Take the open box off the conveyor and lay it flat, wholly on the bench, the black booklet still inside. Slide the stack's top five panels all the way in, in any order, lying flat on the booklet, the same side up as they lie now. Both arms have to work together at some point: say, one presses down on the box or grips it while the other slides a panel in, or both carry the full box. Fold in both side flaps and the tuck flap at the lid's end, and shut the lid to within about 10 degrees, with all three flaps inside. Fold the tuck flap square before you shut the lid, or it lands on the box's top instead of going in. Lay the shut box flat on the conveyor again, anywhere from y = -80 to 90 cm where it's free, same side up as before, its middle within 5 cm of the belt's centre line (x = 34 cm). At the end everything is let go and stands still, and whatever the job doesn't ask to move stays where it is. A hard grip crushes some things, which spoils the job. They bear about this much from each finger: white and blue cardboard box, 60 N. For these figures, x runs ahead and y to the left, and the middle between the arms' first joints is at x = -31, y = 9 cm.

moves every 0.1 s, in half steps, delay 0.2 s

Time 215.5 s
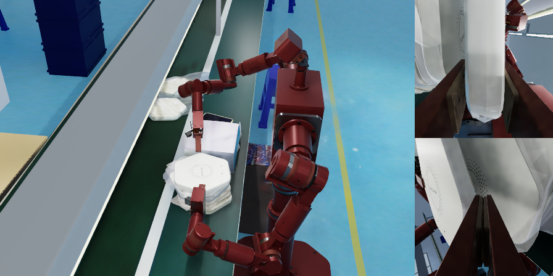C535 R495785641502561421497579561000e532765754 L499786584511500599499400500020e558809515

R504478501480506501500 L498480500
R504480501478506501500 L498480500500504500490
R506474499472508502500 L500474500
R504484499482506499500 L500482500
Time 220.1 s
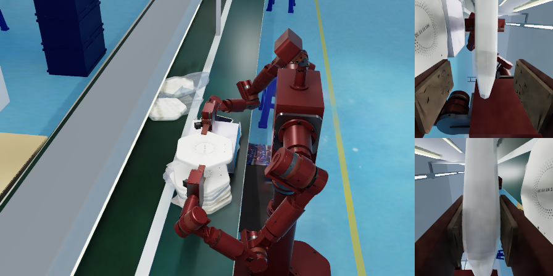C535 R500767641482501402500600501020e561794758 L500768586520500598500400500047e546805514

R500496500
R500494500
R500494502
R500496502
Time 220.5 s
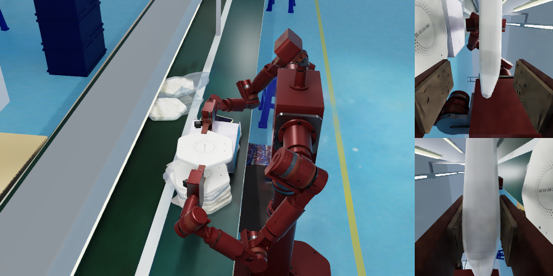C535 R500766641482501402500600501020e561794758 L500768586520500598500400500047e546805514

R500496502
R500496502
R498496500
R498496500
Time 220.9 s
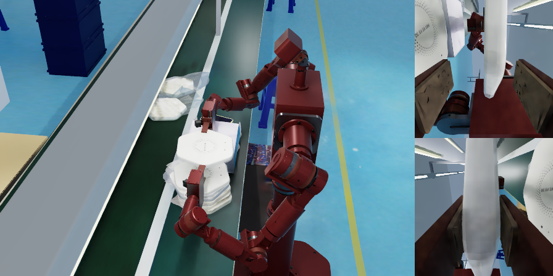C535 R501765642483501402500600501020e560793759 L500768586520500598500400500047e546805514

hold
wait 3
R497502505e500500500
R486506514502502500490e500500502
R472512528506504501490e500500502
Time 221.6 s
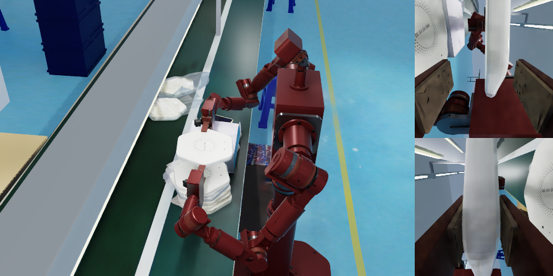C535 R500764642482501402500600501020e560793759 L500768586520500598500400500047e546805514

R460516546508504503490e501500504
R450520562510506503490e501498506
R442524577512508500490e501498508
R440526593512508498490e501498508
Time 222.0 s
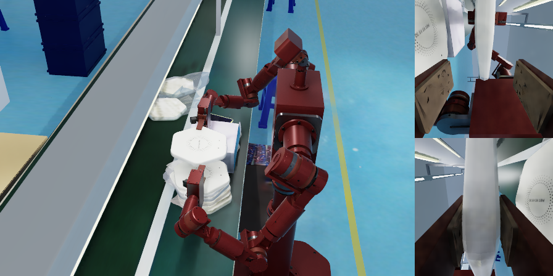C535 R494766650480505402498600506020e560793760 L500768586520500598500400500047e546805514

R443526611514508498490e501498510
R447524625514508498490e500496514
R457522637512508496490e500496516
R470520648509508495490e502496516
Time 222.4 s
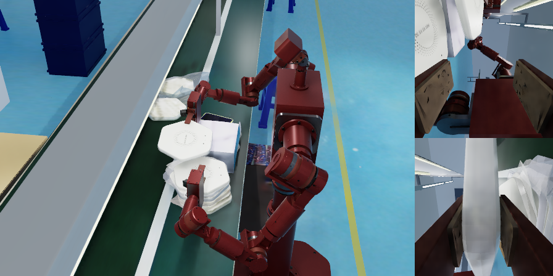C535 R481772671474515405500599516020e560792762 L500768586520500598500400500047e546805514

R483514656509508493490e501494520
R500508658507506493490e501492522
R518506655503504494490e503492522
R532498653499504496490e505492522
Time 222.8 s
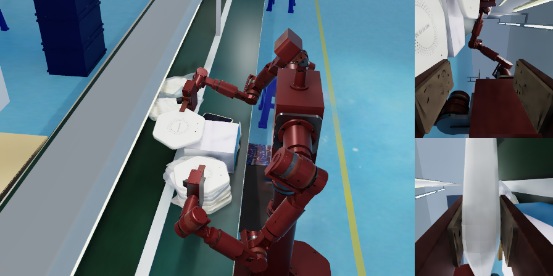C535 R476776704470524408506597523020e560791765 L500768586520500598500400500047e546805514

R549494645499504496490e505490523
R561490635497502496490e506490525
R572486621494500499490e505488523
R579484606494498501490e505490523
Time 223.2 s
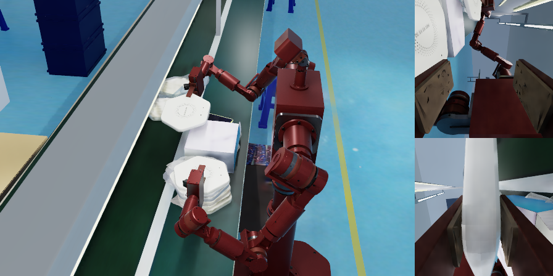C535 R484775736468525409510597523020e561789770 L500768586520500598500400500047e546805514

R582484594494498503490e507490523
R584484579493496505490e507490521
R580484568493496507490e507490519
R572488555495496507490e506492517
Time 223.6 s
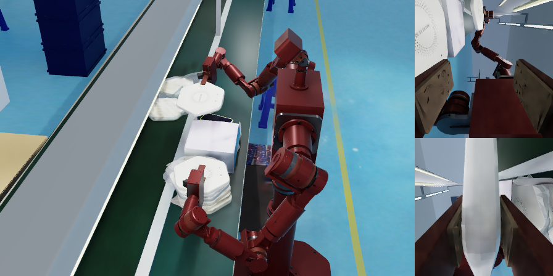C535 R501771759469520407508598518020e562786775 L500768586520500598500400500047e546805514

R565490543495496505490e504492514
R553492533495498505490e503494510
R539494521497498505490e505496507
R522498511e503498506
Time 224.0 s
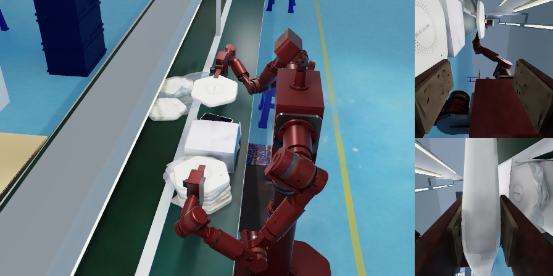C535 R516769770471514405504599514020e563785779 L500768586520500598500400500047e546805514

R507500505e500498502
hold
hold
hold
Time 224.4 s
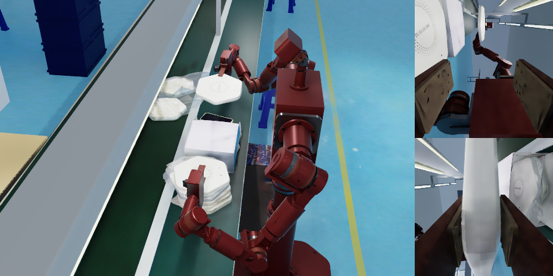C535 R520768772472513405503599513020e564784780 L500768586520500598500400500047e546805514

hold
R498504500e500500500
R495518505500502502490e500502498
R490536512500504502490e499504496
R488552514502504498490e501504496
R490564512502504498490e503508494
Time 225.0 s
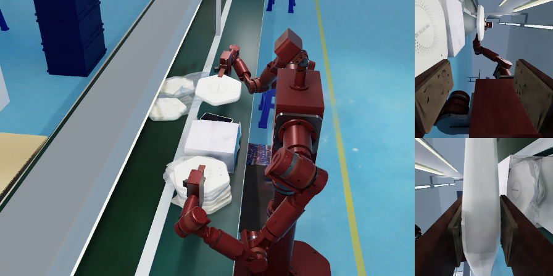C535 R519771773470513405501599513020e564784780 L500768586520500598500400500047e546805514

R495572509e503508492
R501576504e503508492
R506574499e503508494
R511566494500496498490e501506494
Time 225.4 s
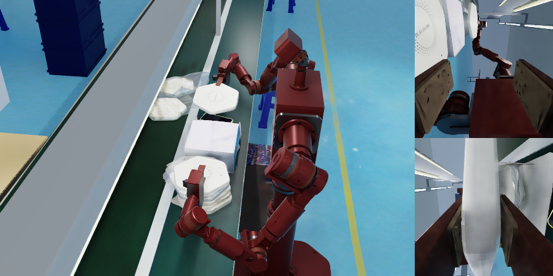C535 R517785776468514406502599515020e564786778 L500768586520500598500400500047e546805514

R513556492498494498490e501504496
R513542492e502504498
R509526495500498498490e502504498
R504510497e500500502
